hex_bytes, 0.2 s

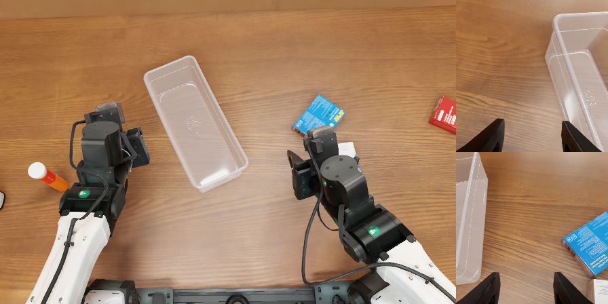R 145 743 257, -32 56 76, 94 7 34, 42. L -210 754 302, -2 66 75, 97 -18 18, 43. Camera 907, 0 94 33, 100 0 0

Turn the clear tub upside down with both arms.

80C7238DF84262A7D99068688598F289363E781917
